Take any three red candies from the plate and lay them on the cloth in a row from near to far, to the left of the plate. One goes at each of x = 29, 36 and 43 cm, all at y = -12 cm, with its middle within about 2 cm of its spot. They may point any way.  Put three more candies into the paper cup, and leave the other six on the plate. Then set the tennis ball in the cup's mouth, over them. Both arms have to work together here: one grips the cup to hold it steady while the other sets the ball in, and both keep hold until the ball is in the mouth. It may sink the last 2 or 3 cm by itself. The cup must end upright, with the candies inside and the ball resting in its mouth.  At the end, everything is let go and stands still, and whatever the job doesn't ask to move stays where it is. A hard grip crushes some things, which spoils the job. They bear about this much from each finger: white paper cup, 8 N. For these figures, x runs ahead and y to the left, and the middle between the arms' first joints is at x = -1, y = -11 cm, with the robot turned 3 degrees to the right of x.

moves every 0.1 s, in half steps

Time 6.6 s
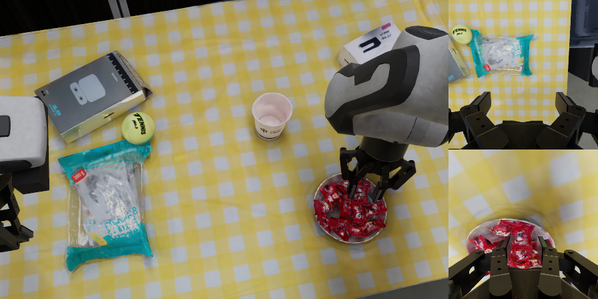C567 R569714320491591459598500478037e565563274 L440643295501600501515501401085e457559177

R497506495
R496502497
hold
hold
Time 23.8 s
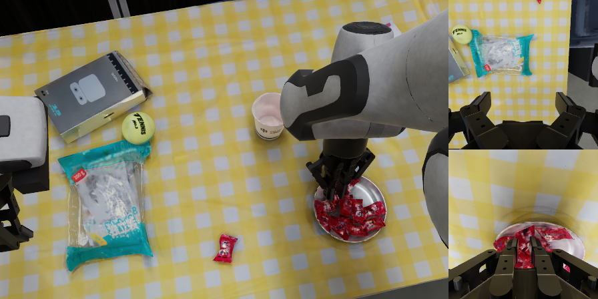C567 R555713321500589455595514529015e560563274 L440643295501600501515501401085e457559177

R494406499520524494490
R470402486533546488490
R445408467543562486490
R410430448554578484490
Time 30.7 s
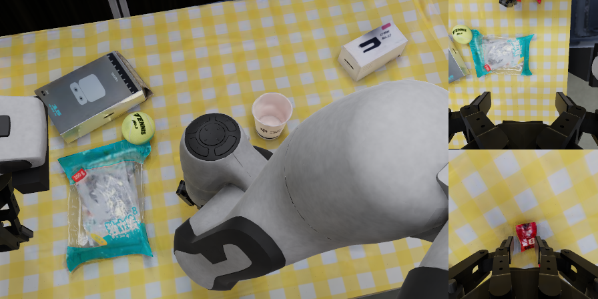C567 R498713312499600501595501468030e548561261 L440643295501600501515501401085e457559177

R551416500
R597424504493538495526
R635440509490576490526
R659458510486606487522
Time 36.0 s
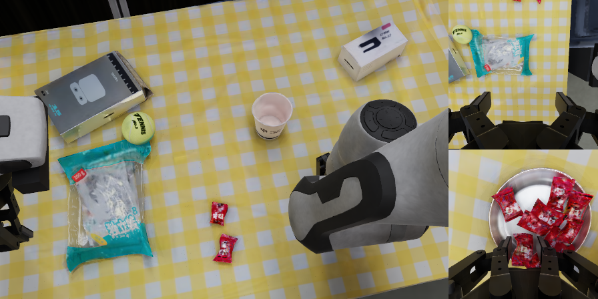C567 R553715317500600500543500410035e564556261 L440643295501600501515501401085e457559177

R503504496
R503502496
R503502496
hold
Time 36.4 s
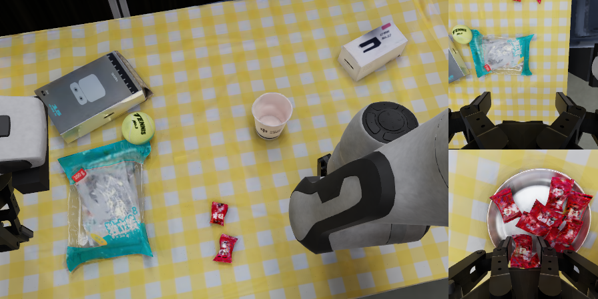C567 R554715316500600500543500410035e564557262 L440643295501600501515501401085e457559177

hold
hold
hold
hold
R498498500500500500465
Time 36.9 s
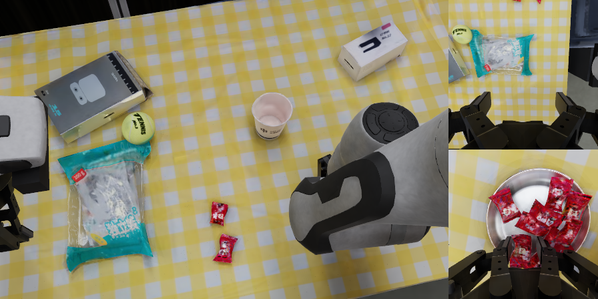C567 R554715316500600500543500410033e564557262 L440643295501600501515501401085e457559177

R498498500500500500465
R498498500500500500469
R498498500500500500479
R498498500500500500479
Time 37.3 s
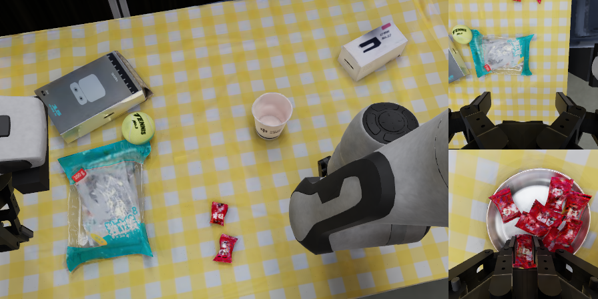C567 R554715316500600500543500410021e564557262 L440643295501600501515501401085e457559177

R498498500500500500479
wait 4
R498482500
R498466500
R496430501
R493400497
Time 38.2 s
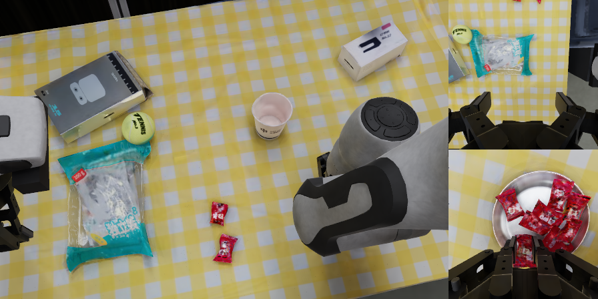C567 R553711318501600501544500410021e566555258 L440643295501600501515501401085e457559177

R463392503
R435396508
R427422511
R430446513
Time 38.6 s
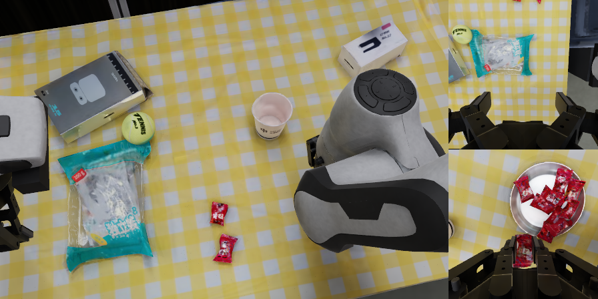C567 R544698319498600502544502410021e574551246 L440643295501600501515501401085e457559177

R457472510
R480490506495502495490
R497498504495504495490
R502500502497504495490
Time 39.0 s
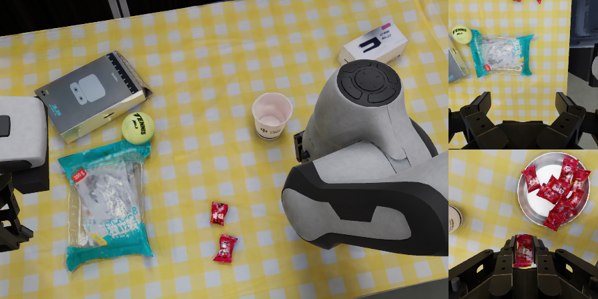C567 R540695320498600501544502410021e574551244 L440643295501600501515501401085e457559177

R502500502497504495490
hold
R501500504
R501500504
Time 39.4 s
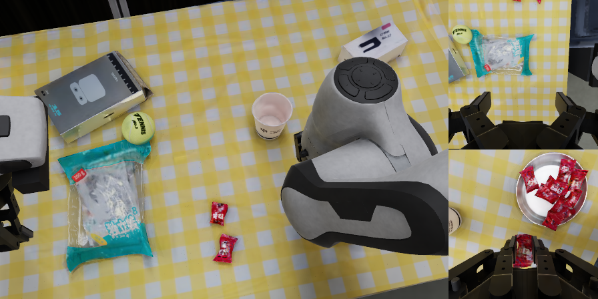C567 R540695320499600500543501410021e574551244 L440643295501600501515501401085e457559177

R501502504
R502504502
R502504500
hold
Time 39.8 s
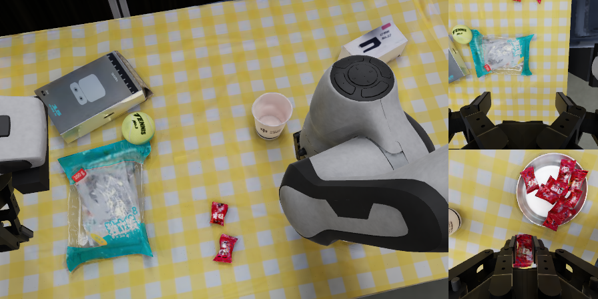C567 R540695320500600500542500409021e573551245 L440643295501600501515501401085e457559177

hold
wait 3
R480504508
R457508514
R403522530
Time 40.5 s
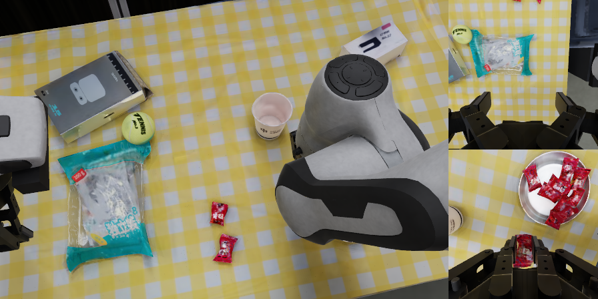C567 R538695321501600500543500410021e571552247 L440643295501600501515501401085e457559177

R355534544
R319548553
R304556558
R333570556
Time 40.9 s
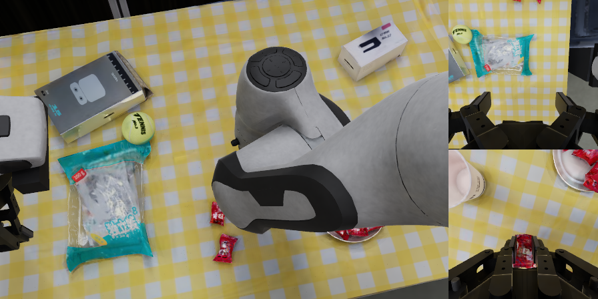C567 R514699327500600501544501410021e559556256 L440643295501600501515501401085e457559177

R366576550
R417584541
R451586531
R474572521
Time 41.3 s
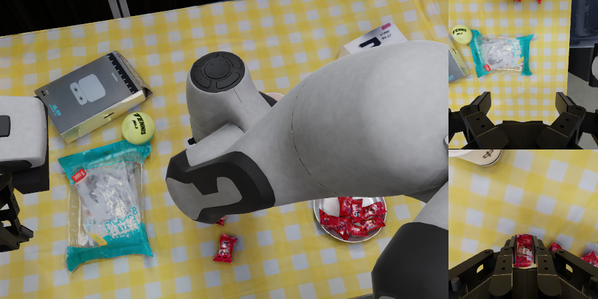C567 R501710331502600499543499410021e547564266 L440643295501600501515501401085e457559177

R486556512
R489530506
R489512506
R488500508503500505514
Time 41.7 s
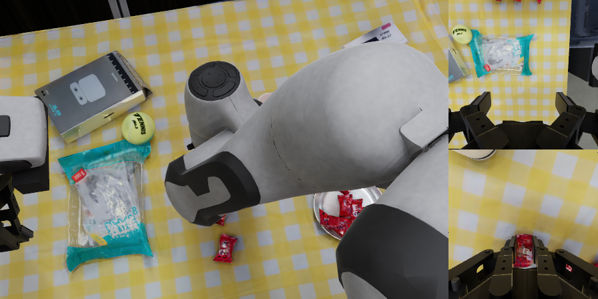C567 R501716332502600499543498410021e543567270 L440643295501600501515501401085e457559177

R489500506503500505512
R491500506503500505512
R491500506503500505505
R493502505
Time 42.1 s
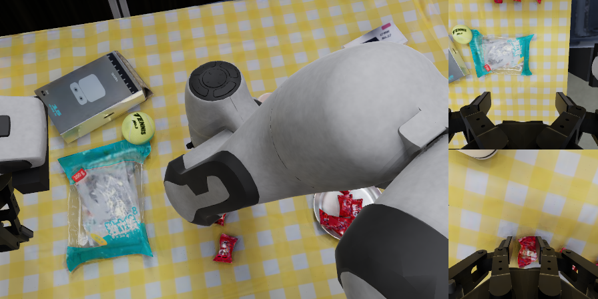C567 R500716332501600500542499409032e543567270 L440643295501600501515501401085e457559177

R496502501
hold
hold
hold
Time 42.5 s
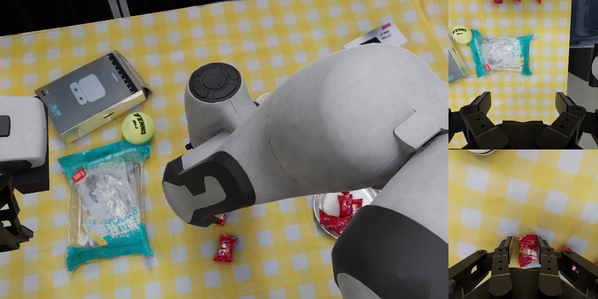C567 R499716332500600500543500410032e543568270 L440643295501600501515501401085e457559177

R504498501
R504498501
R504498501
R504498501
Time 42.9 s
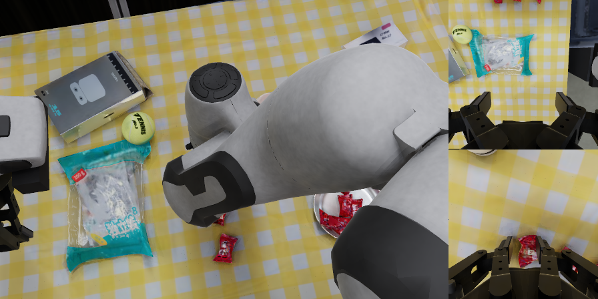C567 R499716332500600500543500410032e543568270 L440643295501600501515501401085e457559177

hold
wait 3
R500480498
R500462498
R517434495
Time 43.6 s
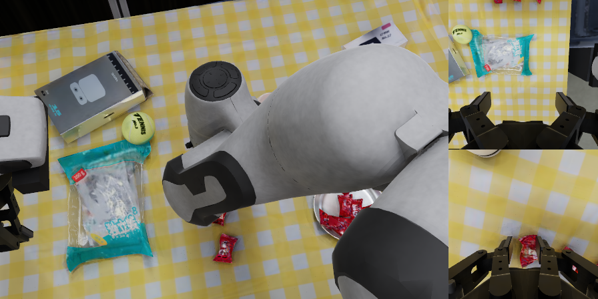C567 R499714333500600501543501410032e544567269 L440643295501600501515501401085e457559177

R537410489
R582416473496472499524
R622428458496440497524
R657448446498412498520
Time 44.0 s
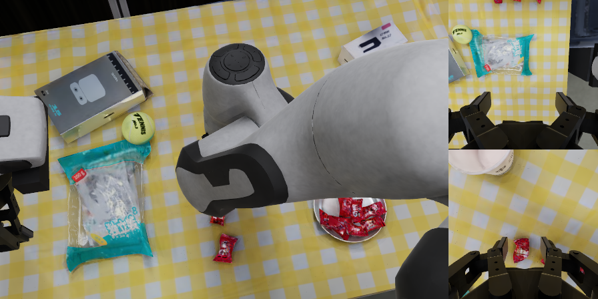C567 R508705332499600501558501418050e551561263 L440643295501600501515501401085e457559177

R676462440498394498511
R682466441500384498500
R678466442502380498500
R667468444502388500500
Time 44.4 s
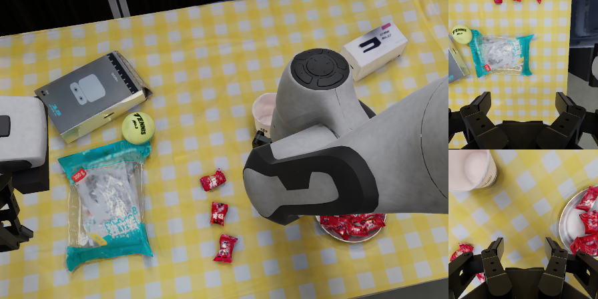C567 R534702326500600499593499463056e564555256 L440643295501600501515501401085e457559177

R657470446502398500500
R640484451504432501500
R629498455504460501500
R601510460504482501500
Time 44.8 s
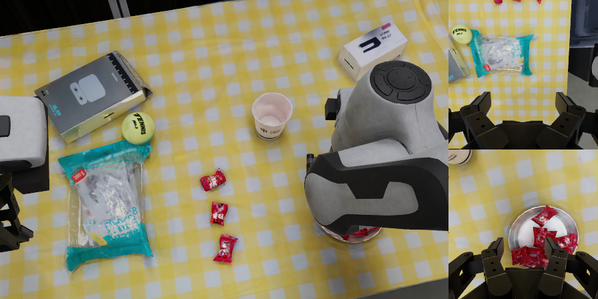C567 R555701320500600499600500495056e573552249 L440643295501600501515501401085e457559177

R579516468502490500500
R547512478502494498500
R525504486
R512500492
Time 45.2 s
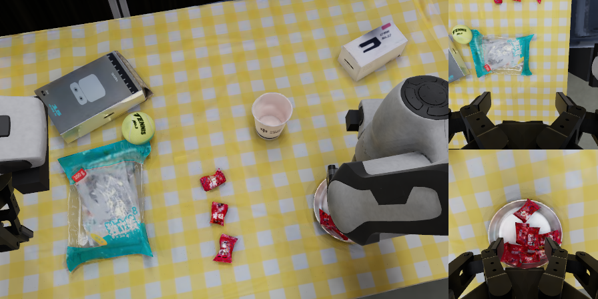C567 R562703318499600499600501498056e575552248 L440643295501600501515501401085e457559177

R509498496
R509498496
R509498496
R509498496
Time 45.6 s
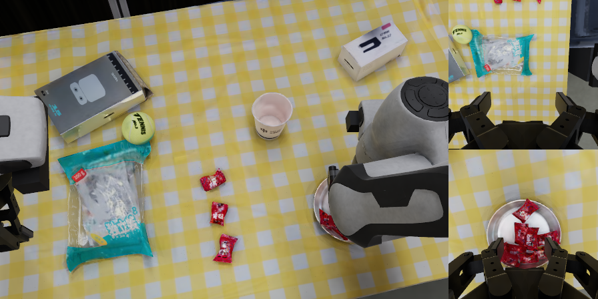C567 R562703318500600500600500499056e575552248 L440643295501600501515501401085e457559177

R505496495
R501496496
R496496497
R496498499
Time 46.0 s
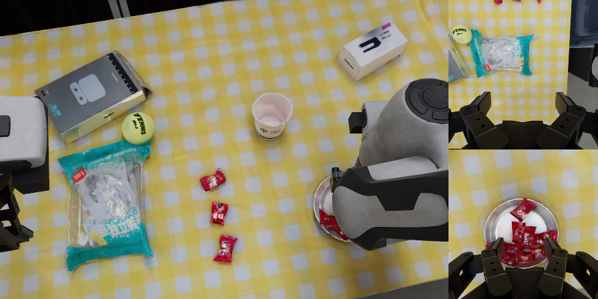C567 R563703317500600500600500499056e576551247 L440643295501600501515501401085e457559177

hold
hold
hold
hold
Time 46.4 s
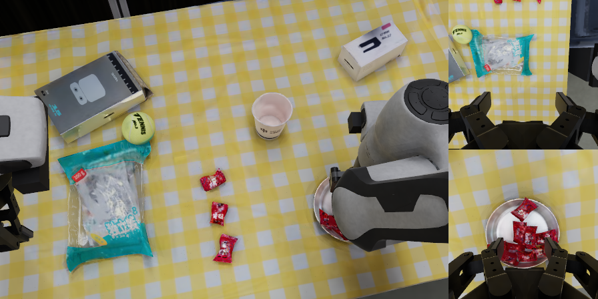C567 R563702317500600500600500499056e576551247 L440643295501600501515501401085e457559177

hold
R498510500500500500460
R494518499500500500460
R490530500500500500460
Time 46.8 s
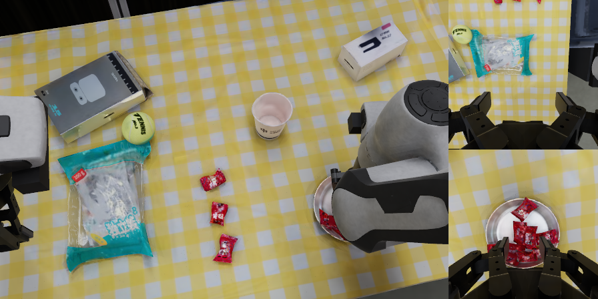C567 R563703317500600501600500499038e576551247 L440643295501600501515501401085e457559177

R486540499498500500460
R486550499498500500467
R485556501498498500477
R491550504498498500487
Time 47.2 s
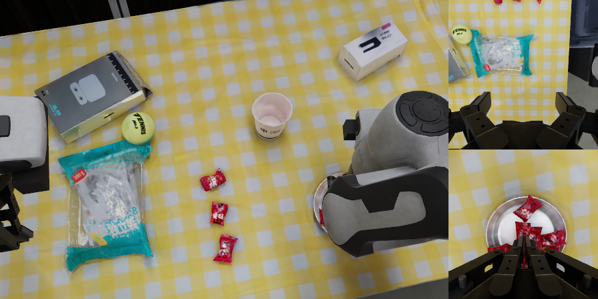C567 R561708316500600501600500497002e573553252 L440643295501600501515501401085e457559177

R495542505
R497532507
R496526509
R498522510
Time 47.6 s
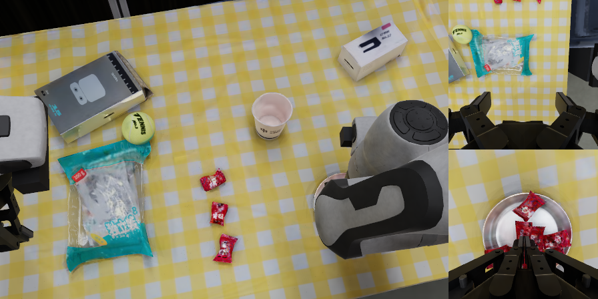C567 R561711315500600500600500497002e570554256 L440643295501600501515501401085e457559177

R499520508
R500518510
R500514510
R502512511
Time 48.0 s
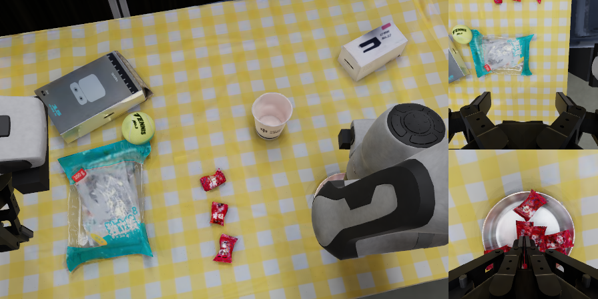C567 R560713314500600500600500497002e569555258 L440643295501600501515501401085e457559177

R502510513
R502510513
R502510513
R500510510
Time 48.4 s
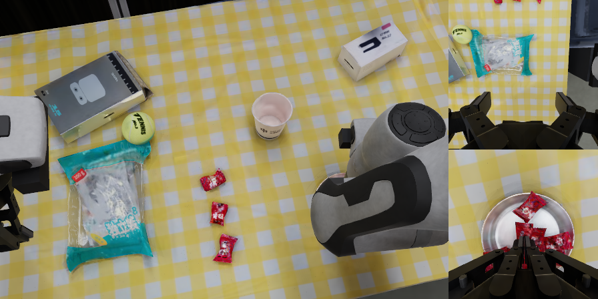C567 R561713315500600500600500498002e569555259 L440643295501600501515501401085e457559177

R500508508
R499504504
hold
hold
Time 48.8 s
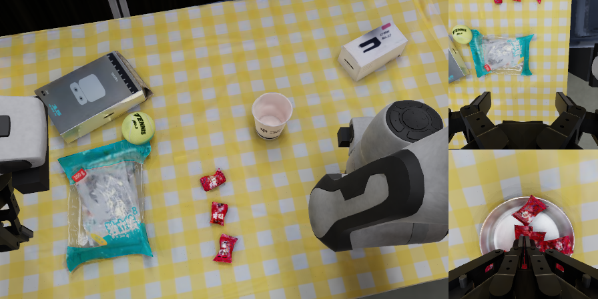C567 R561714316500600500600500498002e568556260 L440643295501600501515501401085e457559177

hold
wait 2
R492498500
R484500501
R477500504
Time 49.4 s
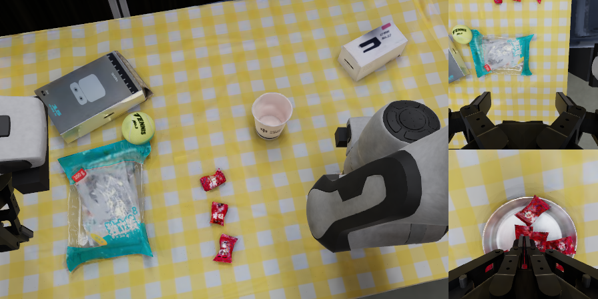C567 R560714316500600500600500500002e567556260 L440643295501600501515501401085e457559177

R473500503
R479502502
R485502501
R494502501
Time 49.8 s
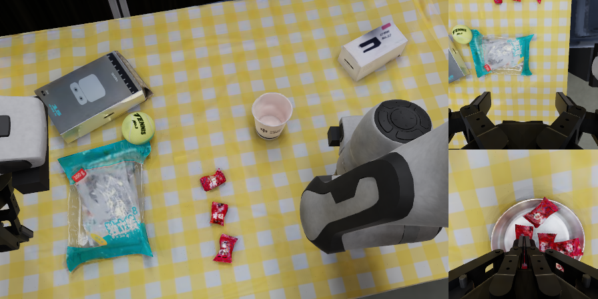C567 R557714317500600501600500501002e566556260 L440643295501600501515501401085e457559177

R496502499
R498494500
R498484500
R495470493
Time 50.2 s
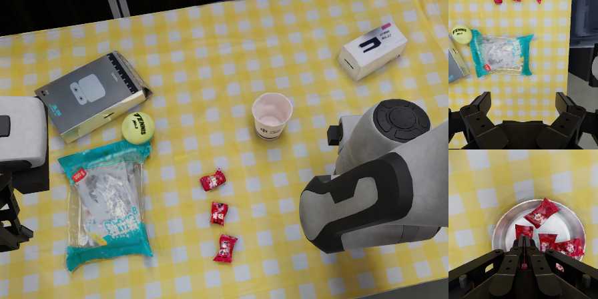C567 R557713317500600501600500499002e567555260 L440643295501600501515501401085e457559177

R494458487
R492446476498502500540
R490438468498502502540
R491440460498502502540
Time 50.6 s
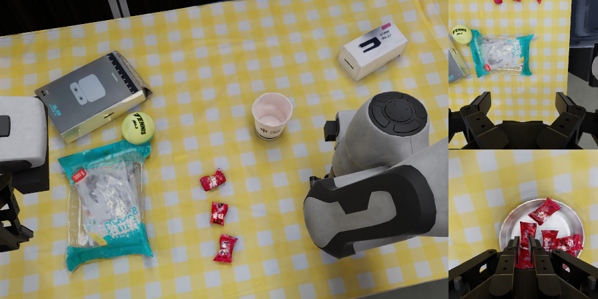C567 R554708317500600501600500499019e569554254 L440643295501600501515501401085e457559177

R494446458498500502540
R499460463500500502532
R504472470500502500523
R506482477498502500514
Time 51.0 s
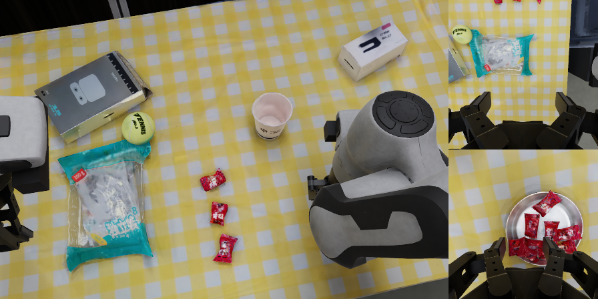C567 R553704314499600501600501499054e573552248 L440643295501600501515501401085e457559177

R508488479498502500505
R509492483
R509492483
R509492485
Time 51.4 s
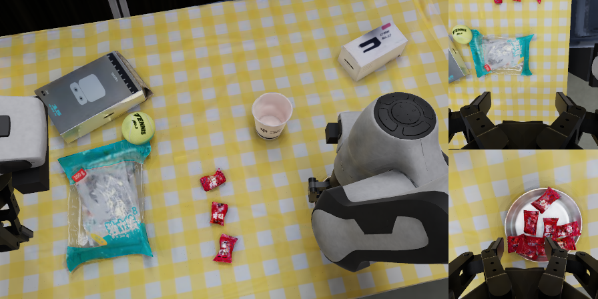C567 R554703313500600500600500499056e574551246 L440643295501600501515501401085e457559177

R506492491
R503494494
hold
hold
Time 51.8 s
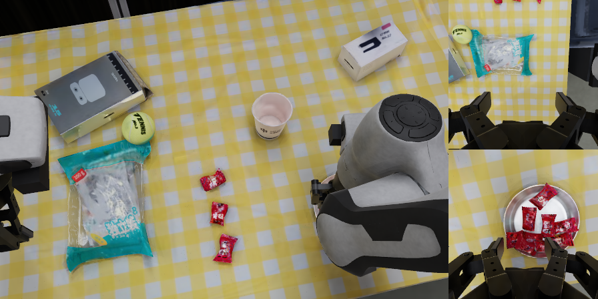C567 R554702312499600500600501498056e576551244 L440643295501600501515501401085e457559177

hold
hold
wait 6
R503516515500506498477
R505528527500514498477
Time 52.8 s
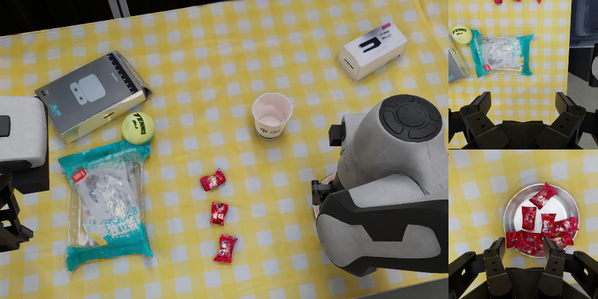C567 R554703311500600500600500497047e575551245 L440643295501600501515501401085e457559177

R508540542500522498481
R508548556500526500491
R505544550500520500500
R502536541502510500500
